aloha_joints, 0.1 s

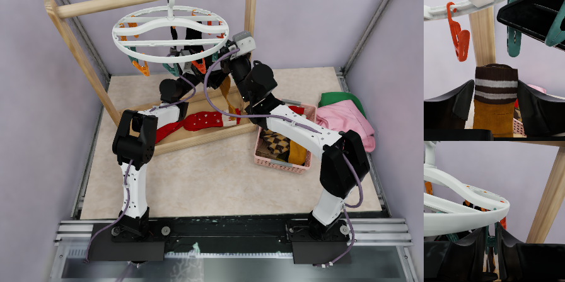R joints 39 101 83 40 12 -13, 467 5 424, 85 39 36, 38 -92 11, 17. L joints -20 123 81 82 40 -29, 486 7 327, 35 -80 49, -92 -39 2, 71. Camera -158 16 955, 48 4 -88, 0 -100 -4
[-0.342, 2.144, 1.413, 1.433, 0.701, -0.512, 0.82, 0.676, 1.760, 1.447, 0.706, 0.217, -0.224, 0.20]

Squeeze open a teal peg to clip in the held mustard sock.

[-0.350, 2.105, 1.382, 1.421, 0.709, -0.516, 0.70, 0.675, 1.762, 1.450, 0.694, 0.219, -0.222, 0.04]
